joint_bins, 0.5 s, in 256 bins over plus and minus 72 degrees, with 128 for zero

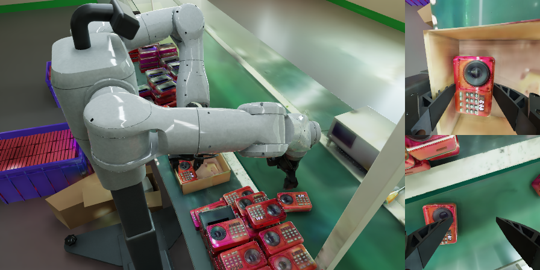R joints -6 -75 -43 -50 -3 -34 36, 533 -119 69, 5 14 -99, 30 94 14, 89. L joints -6 -81 59 -109 88 -32 -4, 208 73 30, -15 0 -99, 99 0 -15, 73. Camera -1 -632 878, 28 69 -67, 93 -37 0

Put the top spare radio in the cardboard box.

128 128 128 128 128 128 128 254 127 128 128 128 128 128 129 250
